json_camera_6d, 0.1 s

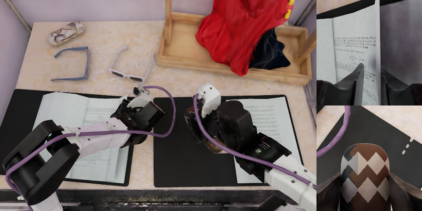R 121 42 741, -45 -37 81, 82 -52 21, 60. L -148 39 868, -39 -40 83, 77 35 53, 18. Camera 841, -3 -41 -91
{"right": {"position": [0.121, 0.042, 0.741], "rotation": [-0.346, -0.766, -0.542, 0.824, -0.524, 0.214], "gripper": 0.060}, "left": {"position": [-0.148, 0.039, 0.868], "rotation": [0.500, -0.849, -0.171, 0.774, 0.350, 0.528], "gripper": 0.018}}

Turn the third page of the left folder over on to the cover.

{"right": {"position": [0.121, 0.042, 0.740], "rotation": [-0.346, -0.766, -0.542, 0.824, -0.524, 0.214], "gripper": 0.020}, "left": {"position": [-0.148, 0.037, 0.865], "rotation": [0.492, -0.850, -0.187, 0.781, 0.335, 0.527], "gripper": 0.018}}
